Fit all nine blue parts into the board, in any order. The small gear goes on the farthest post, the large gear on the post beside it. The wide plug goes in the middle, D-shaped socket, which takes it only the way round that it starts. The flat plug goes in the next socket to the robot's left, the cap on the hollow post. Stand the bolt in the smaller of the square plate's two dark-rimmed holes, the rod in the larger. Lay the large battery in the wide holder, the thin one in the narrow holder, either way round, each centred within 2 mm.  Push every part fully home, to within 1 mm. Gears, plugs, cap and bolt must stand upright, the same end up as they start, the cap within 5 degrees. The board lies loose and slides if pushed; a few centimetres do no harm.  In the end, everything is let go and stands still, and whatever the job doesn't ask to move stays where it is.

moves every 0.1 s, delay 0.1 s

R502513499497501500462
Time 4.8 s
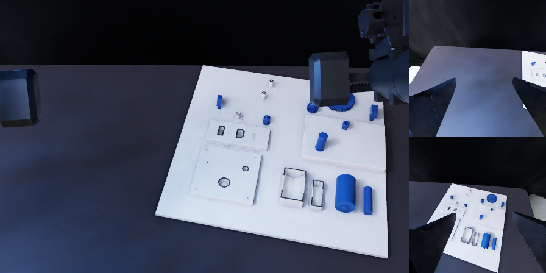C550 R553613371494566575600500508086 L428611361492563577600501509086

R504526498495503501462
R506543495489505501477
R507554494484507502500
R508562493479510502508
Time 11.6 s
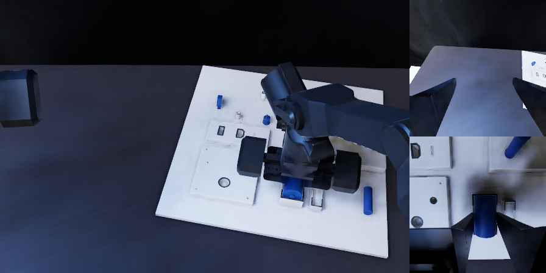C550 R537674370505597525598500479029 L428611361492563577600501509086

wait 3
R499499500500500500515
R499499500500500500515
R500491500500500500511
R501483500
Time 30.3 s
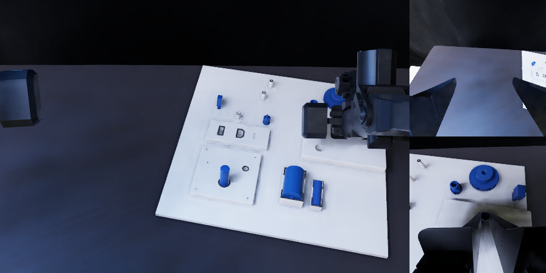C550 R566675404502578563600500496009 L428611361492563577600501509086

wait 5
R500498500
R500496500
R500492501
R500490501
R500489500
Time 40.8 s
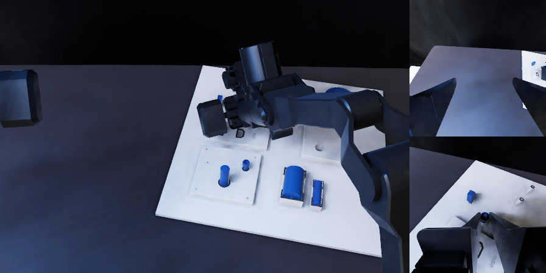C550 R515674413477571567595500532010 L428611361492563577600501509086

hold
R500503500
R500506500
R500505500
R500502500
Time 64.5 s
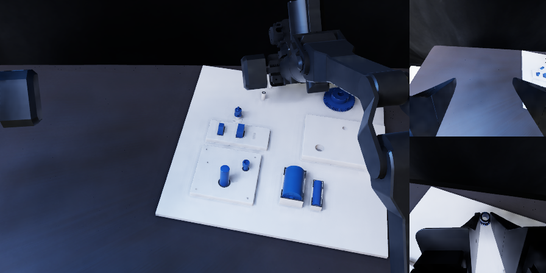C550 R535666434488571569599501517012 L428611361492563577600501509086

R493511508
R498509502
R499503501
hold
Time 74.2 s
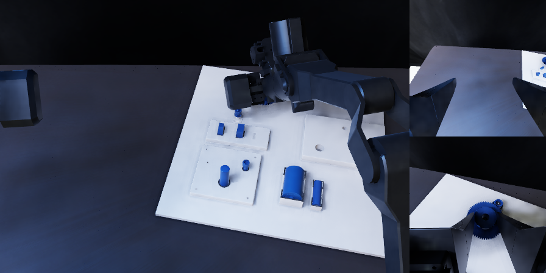C550 R529673427483571568597501523029 L428611361492563577600501509086

R500509500
R500507500
R501507500
R501504500
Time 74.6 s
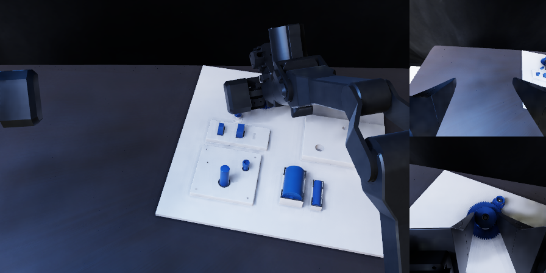C550 R529675427483571568597501523029 L428611361492563577600501509086

R500502499
hold
hold
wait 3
R500500500500500500521
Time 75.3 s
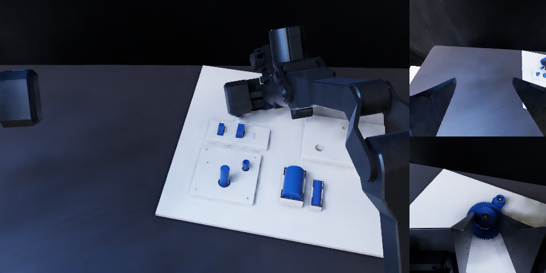C550 R529676427483571568597501523029 L428611361492563577600501509086

R500498500500500500521
R500488499500500500513
R500478499
R498465490499501500500
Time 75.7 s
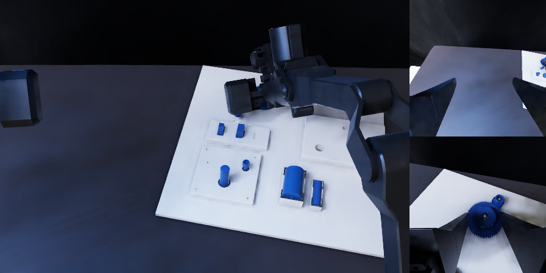C550 R529674426483571568597501523048 L428611361492563577600501509086

R497459480498502500500
R495463461496503499500
R494471448495503500500
R493483440495503500500
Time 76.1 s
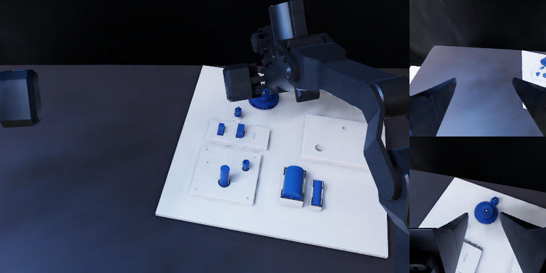C550 R527658413486575565598501520048 L428611361492563577600501509086

R493490437495503500500
R492493436495503499500
R492493436495504499500
R492494438495504500500
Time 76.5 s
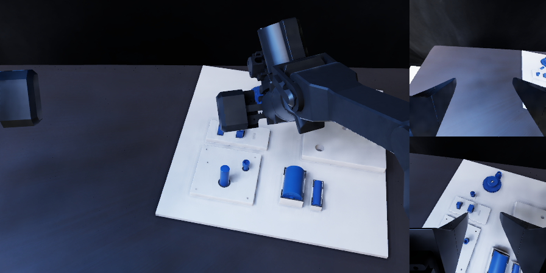C550 R525653387490579561599501516048 L428611361492563577600501509086

R492494441495503500500
R494495450496502500500
R495496458
R496497470499501500500
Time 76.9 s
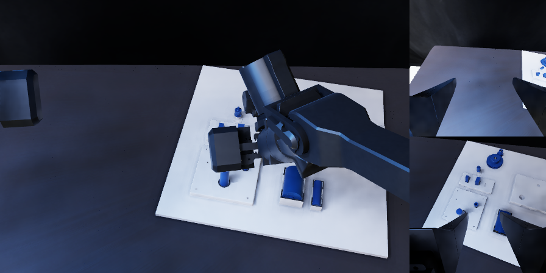C550 R523651368492582557599501513048 L428611361492563577600501509086

R497498478
R499498489
R500499497
hold
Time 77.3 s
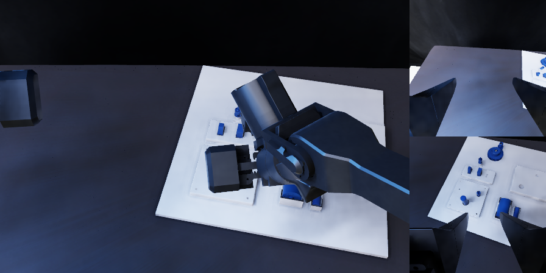C550 R522650361493582556599501512048 L428611361492563577600501509086

hold
hold
hold
hold
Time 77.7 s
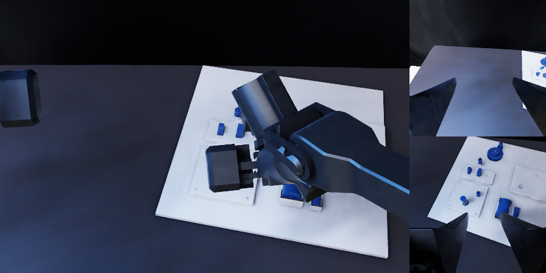C550 R522650361493582557599501512048 L428611361492563577600501509086

hold
hold
hold
hold
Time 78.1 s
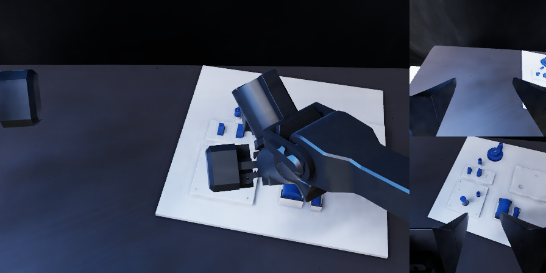C550 R522650361493582557599501512048 L428611361492563577600501509086

hold
hold
hold
hold
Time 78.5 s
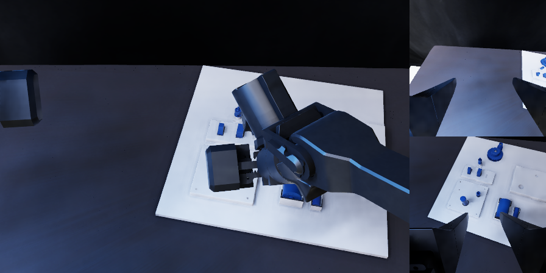C550 R522650361493582557599501512048 L428611361492563577600501509086

done
